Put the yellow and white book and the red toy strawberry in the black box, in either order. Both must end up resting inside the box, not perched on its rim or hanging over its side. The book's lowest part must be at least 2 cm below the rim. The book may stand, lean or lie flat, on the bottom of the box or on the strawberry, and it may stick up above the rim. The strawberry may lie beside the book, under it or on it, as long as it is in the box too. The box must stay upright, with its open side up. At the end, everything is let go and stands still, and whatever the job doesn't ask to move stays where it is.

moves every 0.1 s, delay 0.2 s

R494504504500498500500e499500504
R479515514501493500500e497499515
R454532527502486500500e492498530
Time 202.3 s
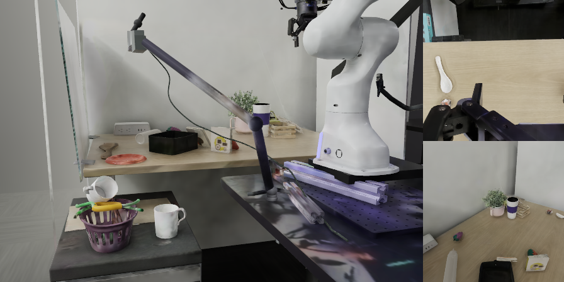C510 R592476603505599488403503478088e597393493

R424553539503477500500e485499548
R397573542503470501500e475501563
R419560530501476502500e479502552
R408569524501474503500e472506556
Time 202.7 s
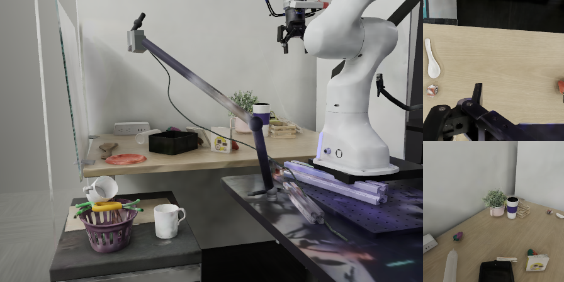C510 R571489612508599494409505458088e593393502

R398576516502471504500e465511557
R380586506503466506500e457517559
R408566499501475505500e466514545
R411568488500476505500e463518541
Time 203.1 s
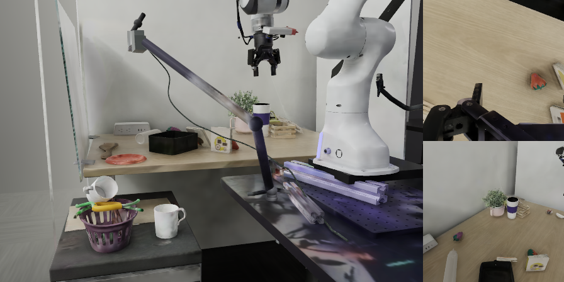C510 R540512615507600498425504434088e584395517

R420563484501477505500e463519535
R426557483501478506500e464520530
R442545484500483505500e471517523
R465527492500489504500e482511515
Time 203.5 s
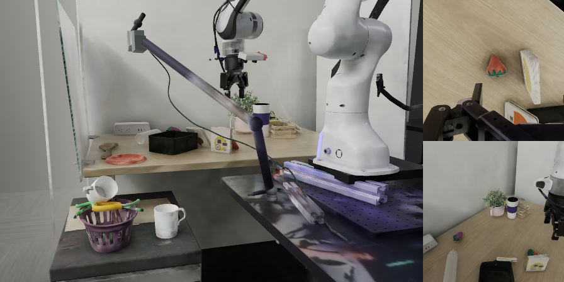C510 R518529609503600500439502421088e575399527

R484510502500494503500
R493499507501497502500
R496495508
R497495507
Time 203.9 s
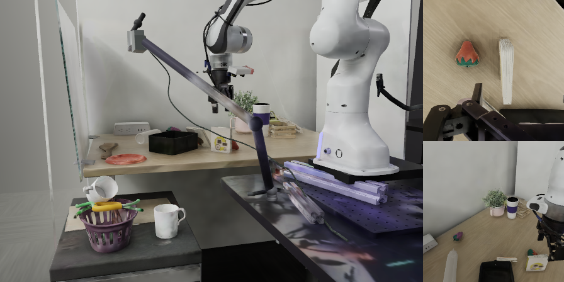C510 R511537606502600499446501416088e570402531

R498496505
R498497504
R499498503
hold
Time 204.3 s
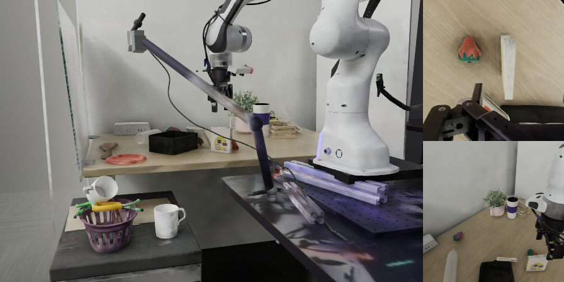C510 R510536607501600500447501415088e570402531

hold
hold
hold
R501513502500500500465
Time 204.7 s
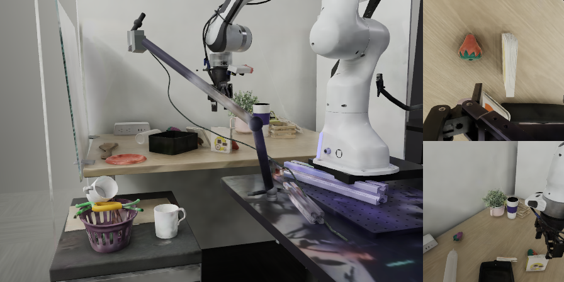C510 R510536608500600500447500415088e570403531

R502525505500499500465
R502536505499499500468
R502541504499499500479
R501535503499499500489
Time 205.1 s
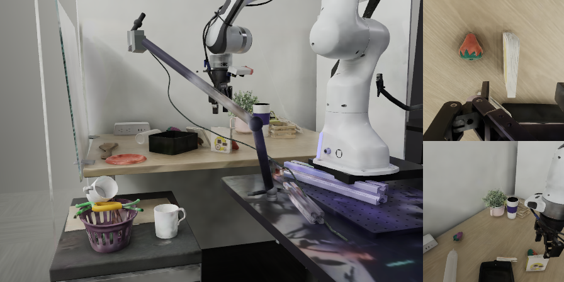C510 R510539608500600501447501415063e569404533

R500530503
R499524503
R499519503
R499515502
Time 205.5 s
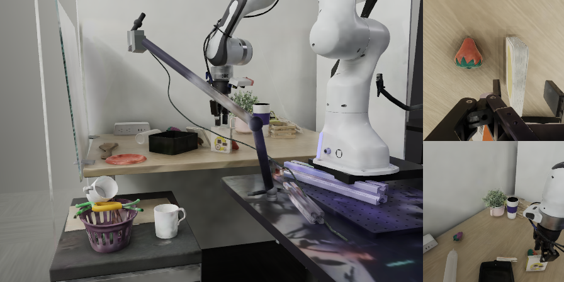C510 R511549609500600500448500415052e566407538

R499513502
R499512502
R499512502
R499513502
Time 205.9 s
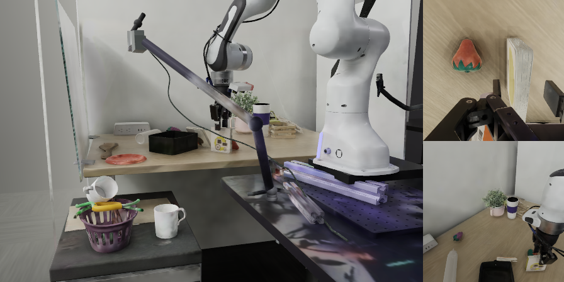C510 R511553609500600500448500415052e564409540

R499511502
R499508502
R499506502
R499504502
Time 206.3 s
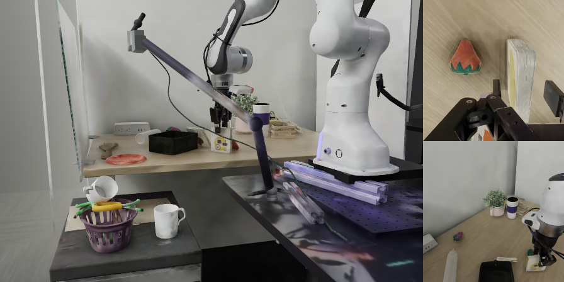C510 R511556609500600500448500415052e563410541

R499503502
R500503501
R500503501
R500503501500500499460
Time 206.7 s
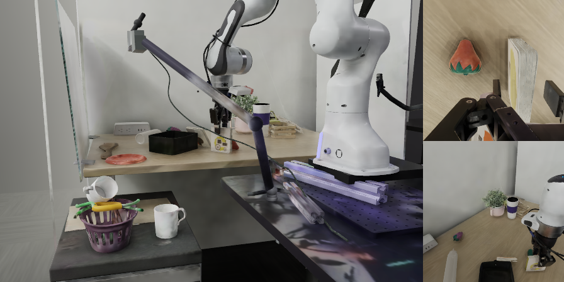C510 R510556609500600500448500415052e563411541

R500502501500500499460
R501501500500500500460
R501501500500500500461
R501500500501500500471
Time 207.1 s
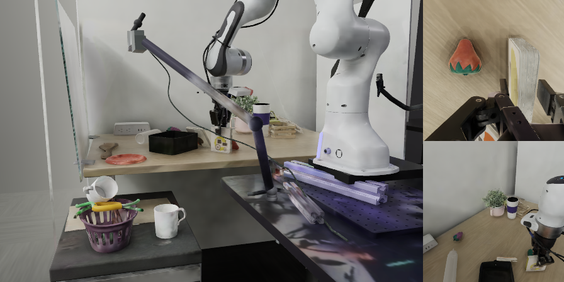C510 R510557609500600499448499415023e563412542

R501500500501500500482
R501500499500500500486
R501500499500500499486
R501500499500500499486
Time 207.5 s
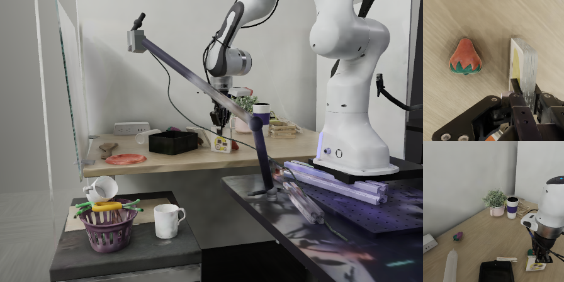C510 R510557609500600500448500415014e563412542

hold
hold
hold
hold
hold
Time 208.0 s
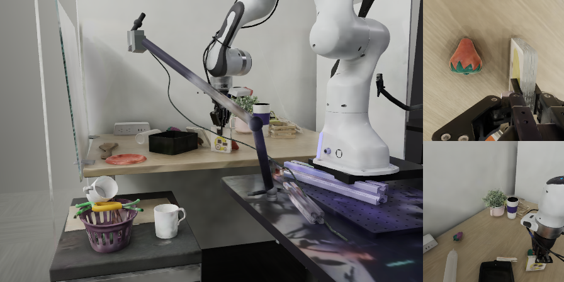C510 R510557609500600500448500414014e563412542

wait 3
R501483499
R501467499
R501446498
R501427499
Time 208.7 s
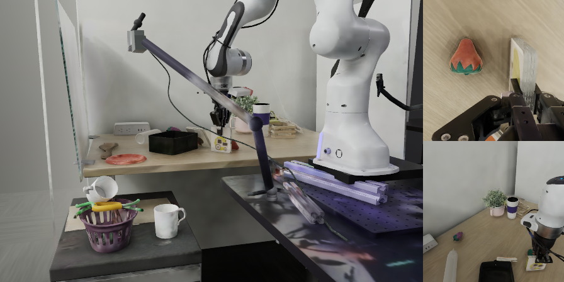C510 R510556609500600500448500415014e564410541

R501417498
R501415496
R501438494
R501462493
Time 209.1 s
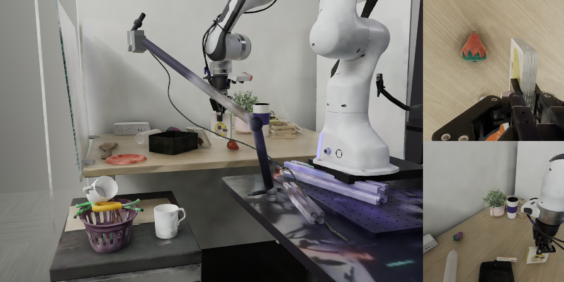C510 R510535611501600501448501415014e569404533

R500484493
R500496493
R499499494
R498498495
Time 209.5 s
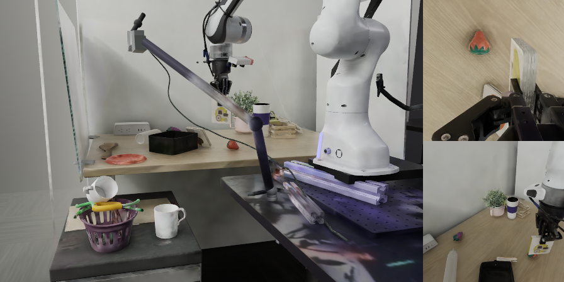C510 R511528610502600501448501415014e572401529

R498497497
R499497498
R500497499
R501497500
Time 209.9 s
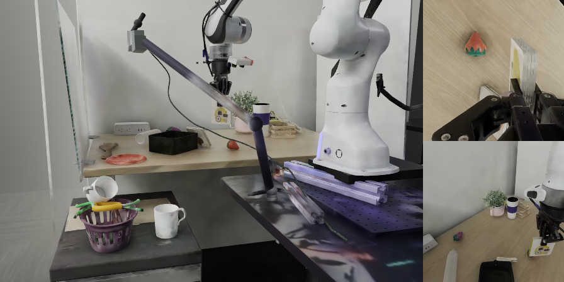C510 R510529609501600500447500415014e572401528

R502498500
R502499500
hold
hold
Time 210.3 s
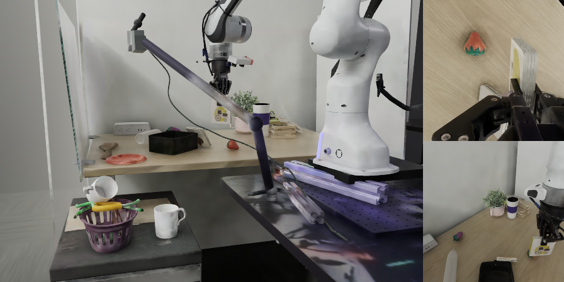C510 R510528609501600500447500415014e572401528

hold
hold
R497501500500497500490e499501501
R492504499500490499490e496503506
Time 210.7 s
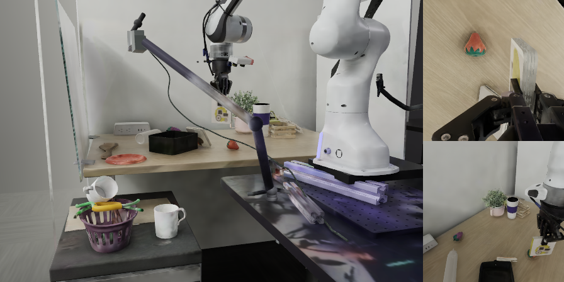C510 R511528609501600499448500415014e572401528

R483509498499480497490e492508513
R474515497498469495490e488513522
R464521499498459493490e484520533
R454524503497451493490e482527543
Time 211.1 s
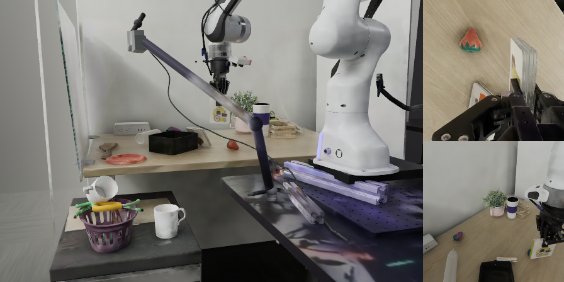C510 R506529605503600498467499405014e571402530

R446525506496445495490e482533551
R441521510495442497490e485538555
R438515514495443500490e490541557
R438507518496445503490e495542556
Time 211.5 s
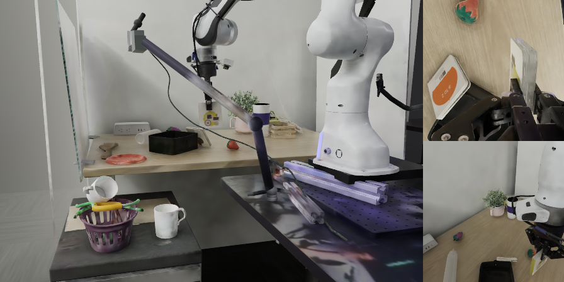C510 R495532602509600498516497401014e569406537

R440499523496450506490e500542553
R446493526497456507490e503540549
R453489529499463507490e505537543
R462490528500471507490e505533536
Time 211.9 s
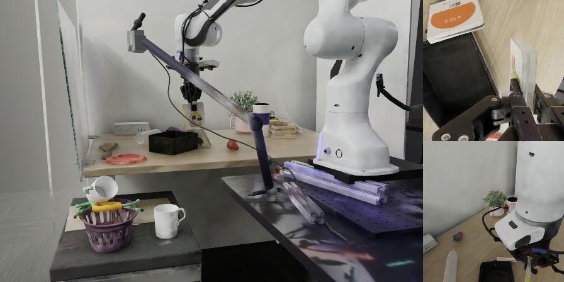C510 R480531603507600499565495424014e569414548

R471494523500481506490e503527528
R481500517499490504490e500521521
R487505513499495502490
R490507510
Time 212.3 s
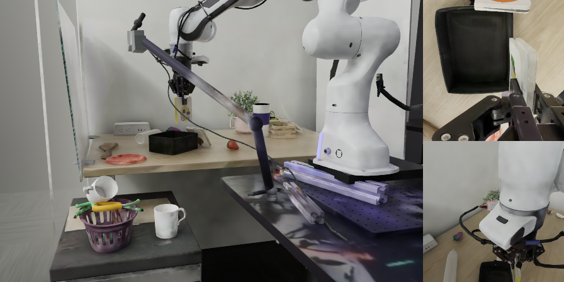C510 R472526608501600500582499443014e571419555

R491507509
R492506509
R492506509
R493505508
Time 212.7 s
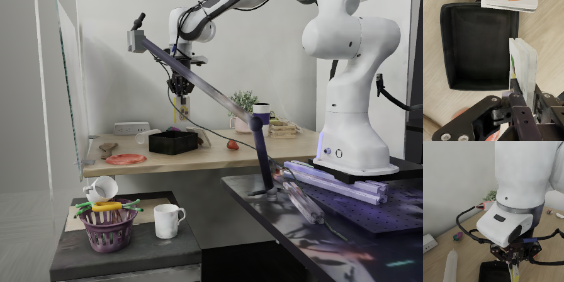C510 R471527609501600499583499444014e571420557

R494505505
R496503502
R497501500
hold
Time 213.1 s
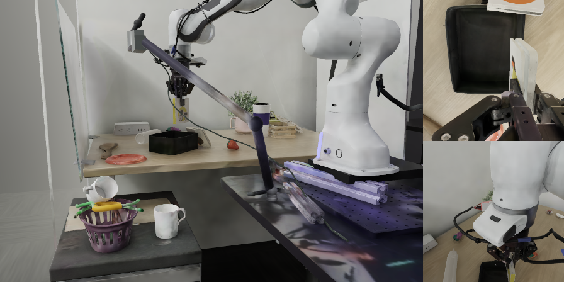C510 R470528611500600499583500445014e571422558

R500498499
R502498500
R503499500
R503499501
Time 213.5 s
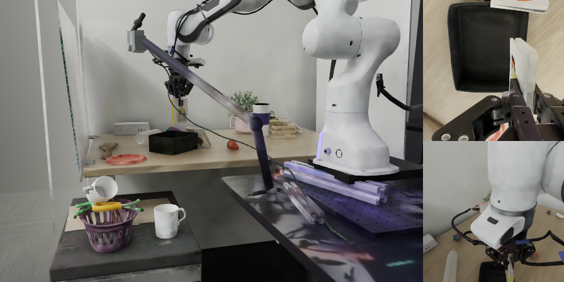C510 R469528611500600499583500445014e570423559

R503499501
R503499501
R503499501
R503499500
R502499500
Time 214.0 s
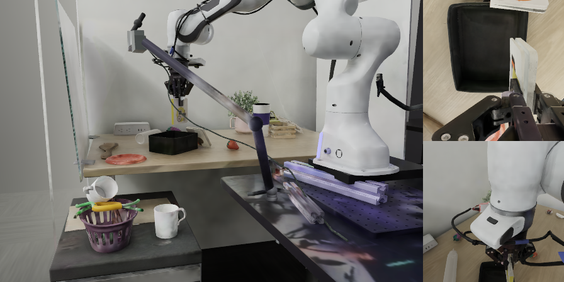C510 R469528611500600499583500444014e570423559

R502498500
R502499499
R502500499
R501500498
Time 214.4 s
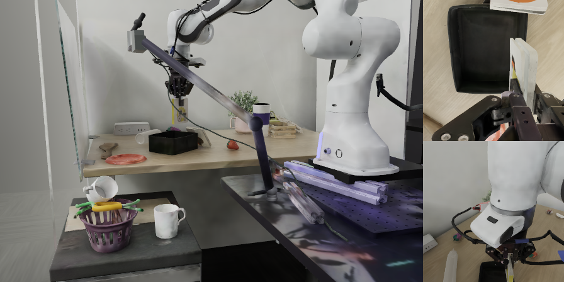C510 R469528611500600500583500444014e570423559

R501501498
R501501498
hold
hold
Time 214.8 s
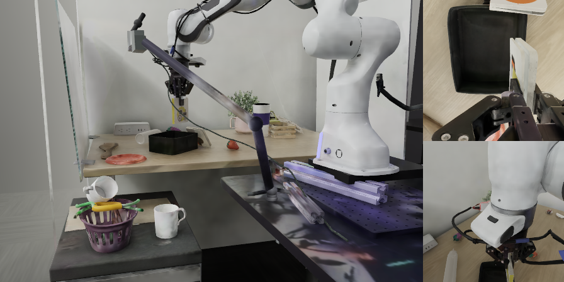C510 R470528611500600500583499444014e570423558

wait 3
R497512502
R495524504
R494536505
R491546504
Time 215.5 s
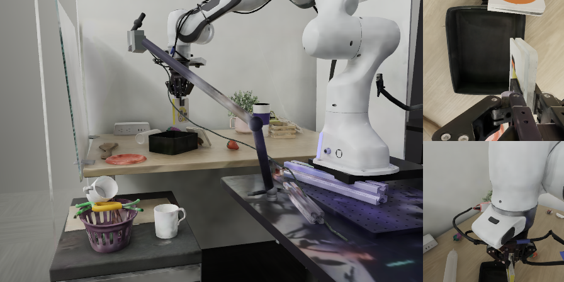C510 R471530611502600500583498444014e569424559

R489550503499500503490
R489548502499500504490
R489539502499500504490
R489532502499500504490
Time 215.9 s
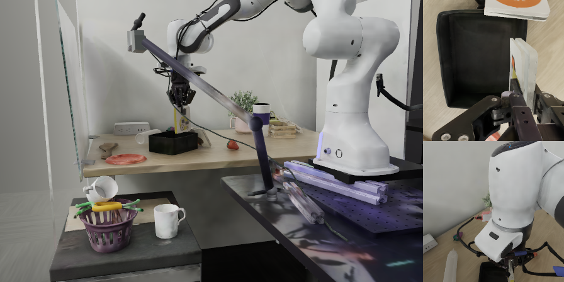C510 R471540612503600500583498444014e567427561

R489526502500500503490
R488523502500500503490
R488521501500500503490
R488517501500500503490
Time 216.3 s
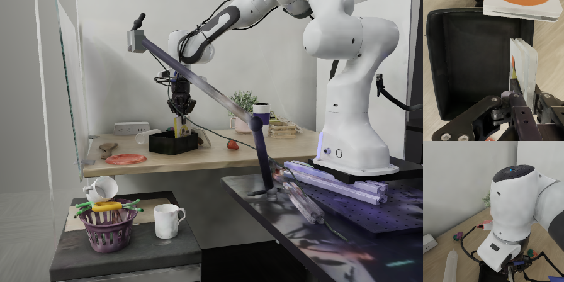C510 R472548612503600500583498444014e566431563

R488516502499500503490
R489516502499500503490
R488517503499500504490
R488518503500500504490
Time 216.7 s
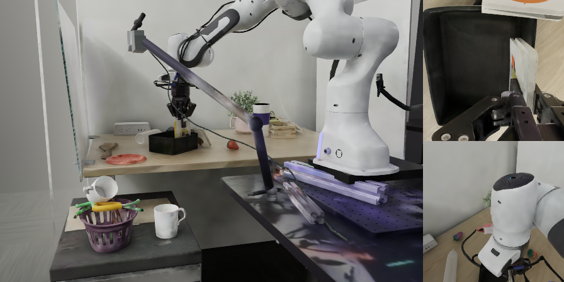C510 R472550611503600500583497444014e566432563

R488517503500500504490
R488514502500500503490
R488512502499500503490
R488509502499500503490
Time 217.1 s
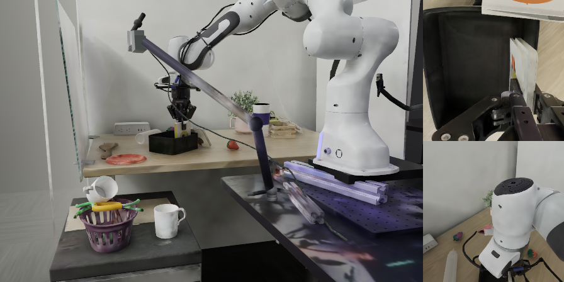C510 R472553612503600501583498444014e565433564

R488509502499500503490
R488508503499500503490
R488508502499500503490
R489508502
R492506502
R494504501
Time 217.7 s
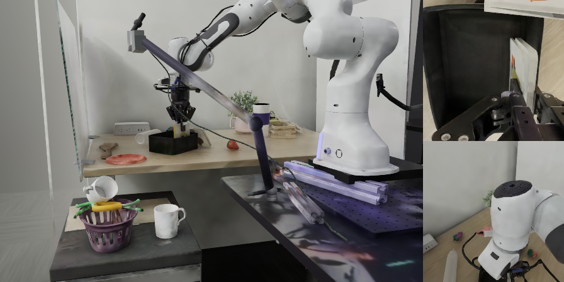C510 R470554612501600500583499444014e565434565

R497502500
R499501499
R500501498
R501501498
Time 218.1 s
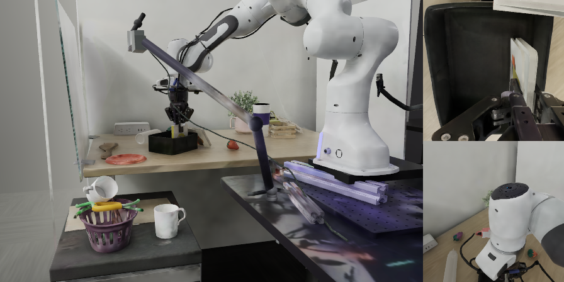C510 R468555613500600500583500444014e564436565

R501501498
R501501498
R501501498
R501501498
R501501498
R501501498
R501501498500500500534
R501500498500500500534
R502500498500500500533
R502498501500500500524
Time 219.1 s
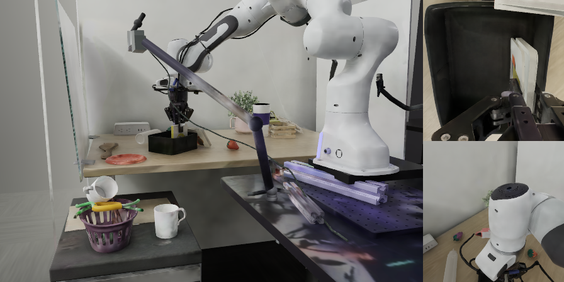C510 R468556612500600499583499444029e564436566

R502494503501500500514
R502493504
R501494503
R502495502
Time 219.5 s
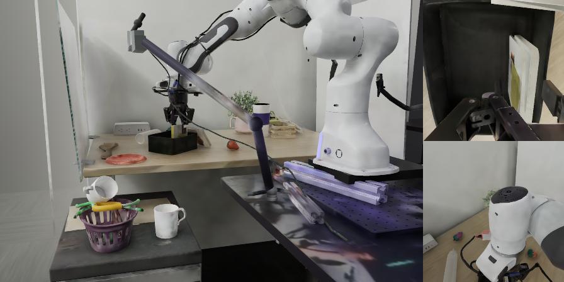C510 R468556611500600499583499444049e564437566

R502495502
R502496501
R502497501
R502499499
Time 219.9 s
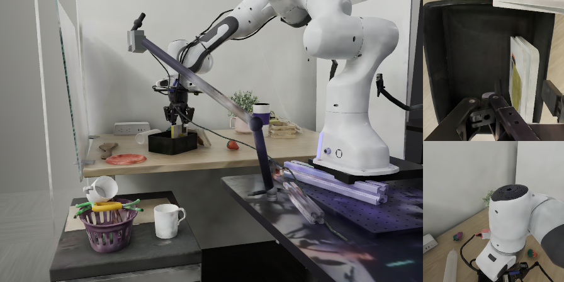C510 R468555612500600500583500444049e565436566

R502501499
R502502498
R502501498
R502501499
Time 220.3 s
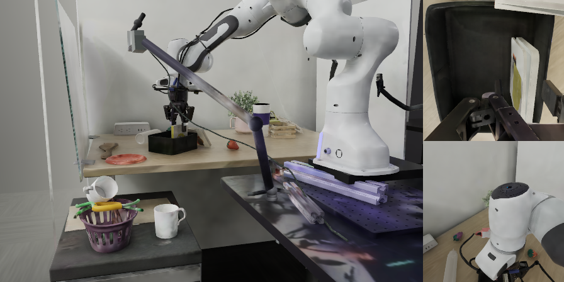C510 R468555612500600500583500444049e565436566

hold
hold
hold
hold
